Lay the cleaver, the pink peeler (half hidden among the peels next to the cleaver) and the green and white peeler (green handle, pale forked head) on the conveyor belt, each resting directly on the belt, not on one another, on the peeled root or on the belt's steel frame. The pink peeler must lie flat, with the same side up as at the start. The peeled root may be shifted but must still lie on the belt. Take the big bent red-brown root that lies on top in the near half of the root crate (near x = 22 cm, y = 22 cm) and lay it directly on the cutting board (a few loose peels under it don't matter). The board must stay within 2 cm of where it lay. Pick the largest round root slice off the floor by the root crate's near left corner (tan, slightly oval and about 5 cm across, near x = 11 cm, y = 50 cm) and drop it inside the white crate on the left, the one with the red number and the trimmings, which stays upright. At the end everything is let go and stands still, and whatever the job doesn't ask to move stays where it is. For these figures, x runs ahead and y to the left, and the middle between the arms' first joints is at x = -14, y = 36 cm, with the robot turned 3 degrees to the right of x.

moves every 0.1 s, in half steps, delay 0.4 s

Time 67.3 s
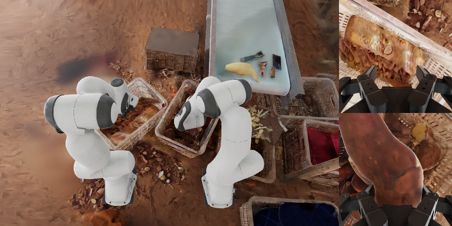C562 R539806402489599504402490486073e564650348 L440782401500600499470500405070e435633326

R648450458491490511490
R650464472493492511490
R650472487495492510490
R653476509494492508490
R654476527496492507490
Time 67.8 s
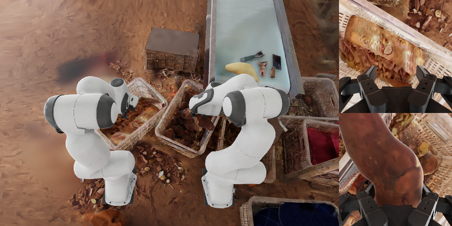C562 R565791396483598491403481483073e580638333 L440782401500600499470500405070e435633326

R654478548496492507490
R656486560495492506490
R649500566495492506490
R643514568495490506490
R628528566495490506490
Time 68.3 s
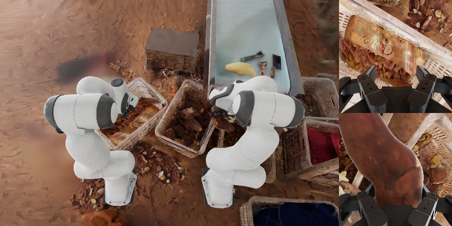C562 R591788395478597486404476483073e588638330 L440782401500600499470500405070e435633326

R617536563495490506490
R599544560497490505490
R585548556497490503490
R566550547499492502490
R551550539499492502490
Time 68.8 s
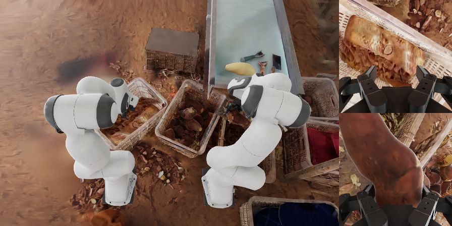C562 R615788404476595483405473484073e597643337 L440782401500600499470500405070e435633326

R538542530501492502490
R530534522500490500490
R528518517502490499490
R525506513502492499490
R524498512504492499490
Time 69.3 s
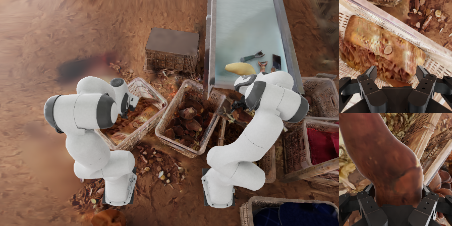C562 R624798411474594480406470484073e605652346 L440782401500600499470500405070e435633326

R524494510504492499490
R523494508504492499490
R523496508504492499490
R521496506501494498490
R516498504
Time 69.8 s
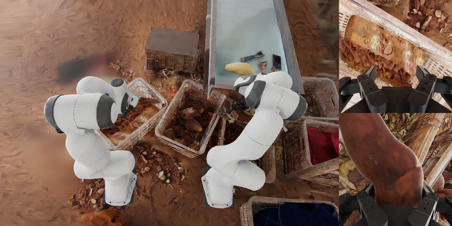C562 R624800412473594480406470484073e606655348 L440782401500600499470500405070e435633326

R509500503
hold
hold
R498504499
R498504499
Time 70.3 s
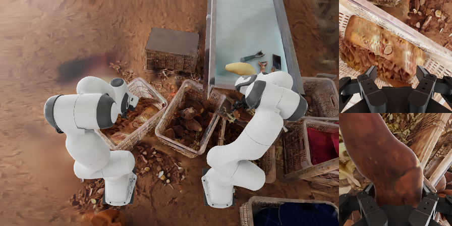C562 R627799413475595481406471480073e606655348 L440782401500600499470500405070e435633326

R498502499500500500514
R498502499500500500512
R498502499500500500512
R498502499500500500508
R498504499
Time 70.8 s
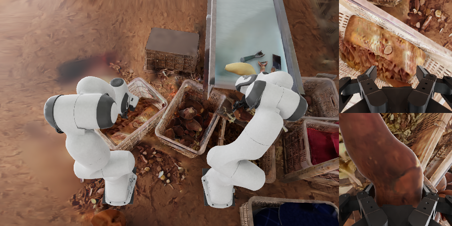C562 R628799413475595480406471480073e606655348 L440782401500600499470500405070e435633326

R497504497
R497504497
R497504497
R497504497
R497504497
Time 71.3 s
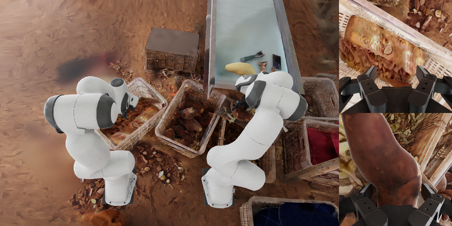C562 R628799413475595480406471480085e606655348 L440782401500600499470500405070e435633326

R497504497
R499490498
R504478499
R509452502
R516426504
R522394489505500494500
R527374471510500491500
R522378441514500483500
R510390416517500480500
R502414414516500483500
R497436426514500485500
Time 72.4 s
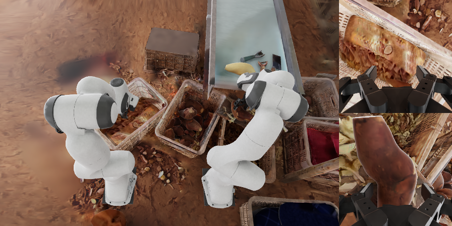C562 R630790414476595481406473480085e604651343 L440782401500600499470500405070e435633325

R495460449511500488500
R500478473508500491500
R502488487505500494500
R505494494
R506494498
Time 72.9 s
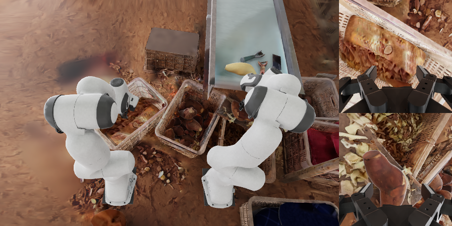C562 R631775402485598488404483478085e596639330 L440782401500600499470500405070e435633325

R506492500
R506492498
R503492497
R501492496
R499494496
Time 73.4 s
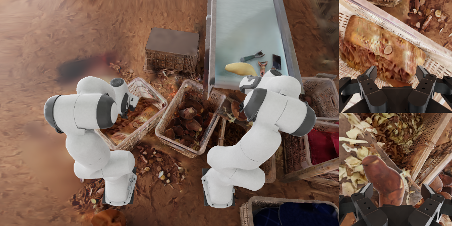C562 R631775401486598489404484478085e594638327 L440782401500600499470500405070e435633325

R499496498
hold
hold
hold
hold
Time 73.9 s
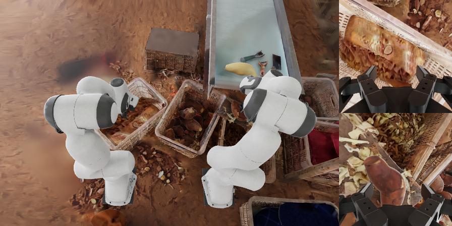C562 R632774400487599490404485478085e594637326 L440782401500600499470500405070e435633325

hold
hold
hold
hold
hold
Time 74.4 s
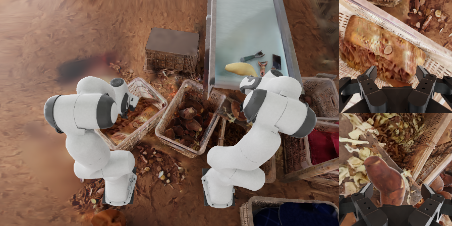C562 R632774400487599490404485478085e594637326 L440782401500600499470500405070e435633325

hold
hold
hold
hold
hold
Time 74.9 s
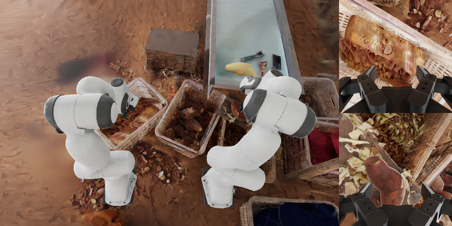C562 R632774400487599490404485478085e594637326 L440782401500600499470500405070e435633325

hold
hold
hold
hold
hold
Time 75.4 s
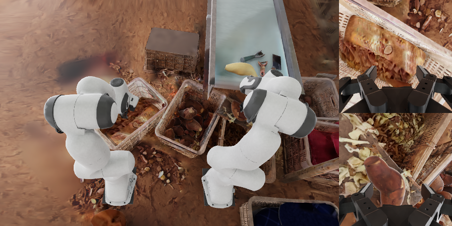C562 R632774400487599490404485478085e594637326 L440782401500600499470500405070e435633325

done
